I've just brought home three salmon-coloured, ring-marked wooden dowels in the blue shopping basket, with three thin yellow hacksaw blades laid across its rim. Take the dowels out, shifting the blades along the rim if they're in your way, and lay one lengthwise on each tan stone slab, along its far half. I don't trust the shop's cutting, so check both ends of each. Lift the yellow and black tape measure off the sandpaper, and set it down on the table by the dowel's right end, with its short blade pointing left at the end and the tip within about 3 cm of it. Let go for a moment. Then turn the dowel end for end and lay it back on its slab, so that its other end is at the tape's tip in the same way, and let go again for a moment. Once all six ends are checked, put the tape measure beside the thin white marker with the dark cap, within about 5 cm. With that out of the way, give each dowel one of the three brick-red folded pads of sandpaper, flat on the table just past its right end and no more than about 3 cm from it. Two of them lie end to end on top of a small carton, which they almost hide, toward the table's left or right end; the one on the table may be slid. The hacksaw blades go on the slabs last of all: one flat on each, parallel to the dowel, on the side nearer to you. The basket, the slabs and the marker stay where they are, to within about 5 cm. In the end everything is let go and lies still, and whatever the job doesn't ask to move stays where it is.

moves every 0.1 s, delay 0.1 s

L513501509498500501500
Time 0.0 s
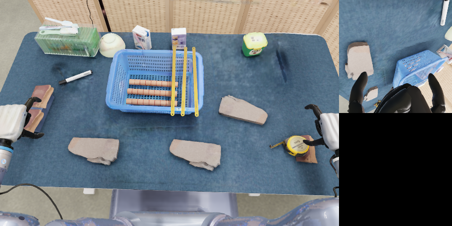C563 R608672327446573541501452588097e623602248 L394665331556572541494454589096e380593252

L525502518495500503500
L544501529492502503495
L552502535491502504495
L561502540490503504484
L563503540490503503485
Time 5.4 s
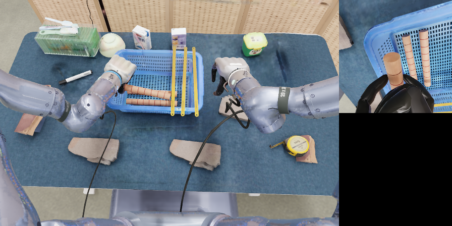C563 R530653351446584493497507600043e576560295 L461665359517598488530506595022e421571302

R441510490497507496500 L539500479501496493490
R453511490497505496500 L533500483501497494490
R460509491497504497500 L528500486501497495490
R480505495498503499500 L515500493501498498490
R492502497 L507500497
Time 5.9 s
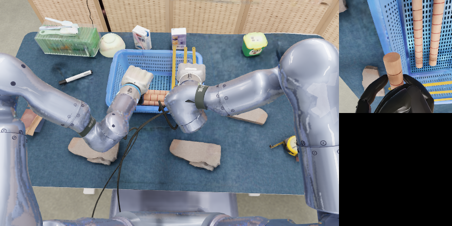C563 R506656348450586493507512599043e548564300 L477666350528596491524503597022e430576306

hold
hold
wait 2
R500509498
R500517497
R501521496500500499500
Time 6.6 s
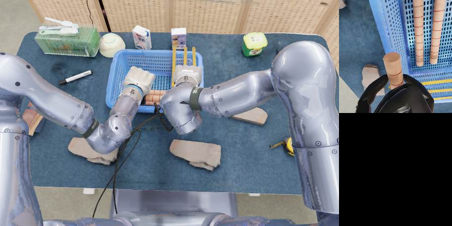C563 R504658348449586493508513599043e546566300 L478665350528596491524502597022e432577306

R501519497
R501514498
R501510499
R501505500501500500467
R501502500500500500467
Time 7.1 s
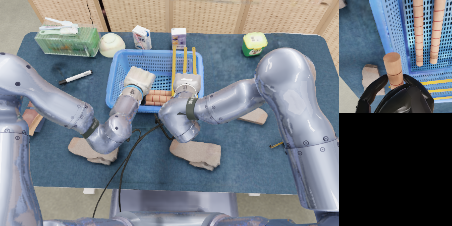C563 R505665346450586493508513599032e544571302 L478665350528596491524502597022e432577306

R501500500500500500490
R501500500500500500490
R501500500500500500490
hold
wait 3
L499500500500500500519
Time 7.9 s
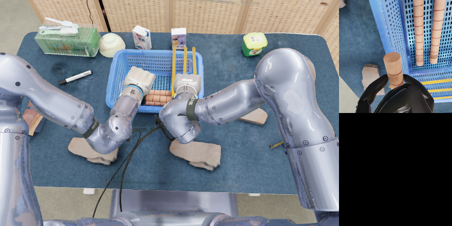C563 R505666346450586493508513599022e544571302 L478665350528596491524502597022e432577306

L499499500500500500519
R501504501 L499487500500500500510
R501507501 L499475501
R518508503500501501490 L501472510500499499500
R535507505499502501490 L501477517498499499500
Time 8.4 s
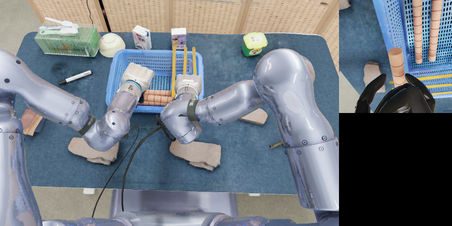C563 R506667347450586493508513599021e546572303 L477660350528596491523503597030e431573305

R555504511499503501490 L498494522497498499500
R561502513500503502490 L496507523497497499500
R567501513500505502490 L493521519495497500505
R566502512501505503490 L493527518495497500505
R566502513502505503490 L494530517495497500505
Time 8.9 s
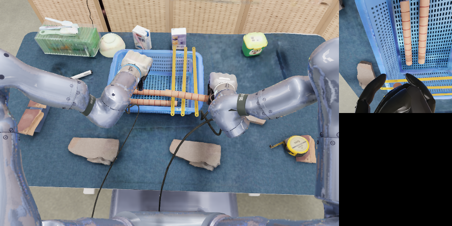C563 R534669351447585496513514598021e568571303 L475661361528595487520508598031e430571304

R567504512502504502490 L493531517495497500500
R566508511503504501490 L493531517495497499500
R565514510503505500490 L492532518495497499500
R560525510503505497490 L492535518494497499500
R555533510504505495490 L492536519494497499500
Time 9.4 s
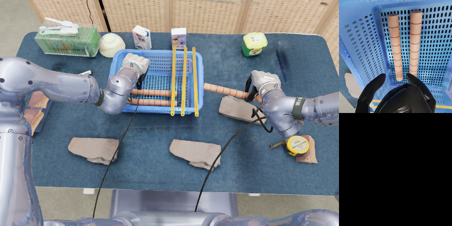C563 R567674356446584504521509597021e591574296 L472676370529594480515516598032e433581307

R538541505502503495490 L493533518495498499500
R527543504501502495490 L494530516496498499500
R511538502501501497490 L495524512497498499500
R504532500 L497518509497498499500
R499520500 L499510505
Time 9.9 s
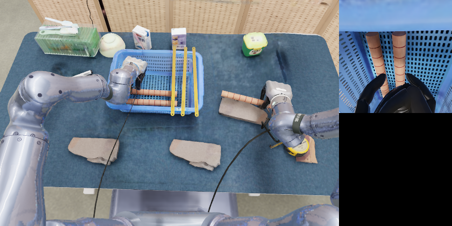C563 R583692358452587510527504596021e596590297 L468690379529592474512523597033e438592308

R499511501 L501505503
R498504501 L501502500
R498502500
hold
hold
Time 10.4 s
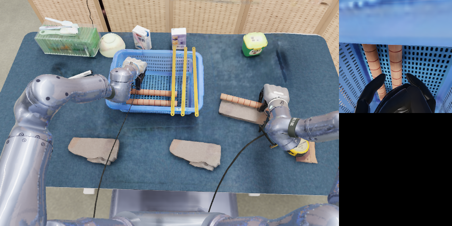C563 R583696359453587510527504596021e596595297 L468692380530592474511524596033e439594308

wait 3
R499500500500500500519
R499499500500500500519
R499499500500500500510
hold
R500498501
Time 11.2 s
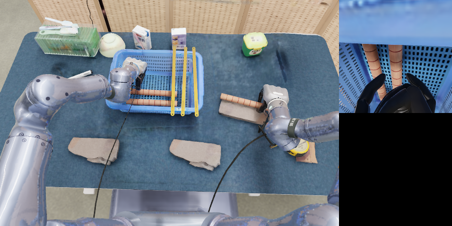C563 R583696358452587510527504596028e595595297 L468692379530592473512524596033e439594308

R500498501
R500498502
R501498502
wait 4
L500508499
L500516497
L500521494
L500519494
L500514496
L500510497
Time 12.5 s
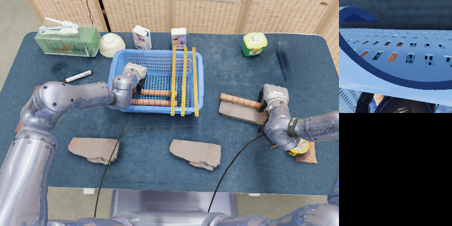C563 R583696359453587510527504596029e595595298 L468698378530592474512524596033e440599307

L500505498500500500471
L500502499500500500471
L500501499500500500488
L500501499500500500490
L500501499499500500490
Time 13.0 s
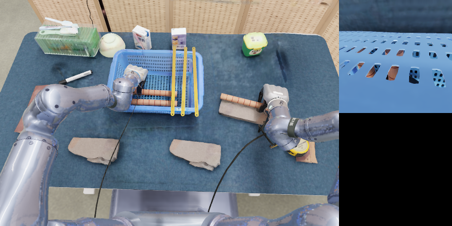C563 R583696359453587510527504596029e595595298 L468700378530592474512524596022e440601307

L500501499499500500490
hold
hold
hold
hold
